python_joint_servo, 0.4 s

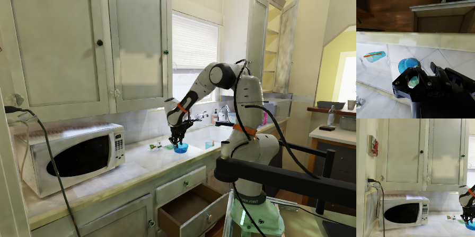R joints -49 9 18 -125 -26 135 10, 464 -333 91, -8 -27 -96, 37 88 -28, 39. Camera 8 795 549, 37 -90 -21, -93 -38 0
arm.servo_j([-0.849, 0.151, 0.316, -2.178, -0.459, 2.361, 0.181])
arm.gripper.move(0.039)

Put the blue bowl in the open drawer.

arm.servo_j([-0.850, 0.217, 0.321, -2.057, -0.440, 2.333, 0.102])
arm.gripper.move(0.040)
